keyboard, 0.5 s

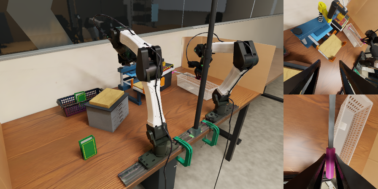R 395 480 1149, -2 93 37, 62 -28 73, 21. L -50 326 991, 34 71 62, 93 -35 -10, 47. Camera 646, 0 47 88, 100 1 0

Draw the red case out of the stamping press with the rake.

R> a8 f1 w8 x21
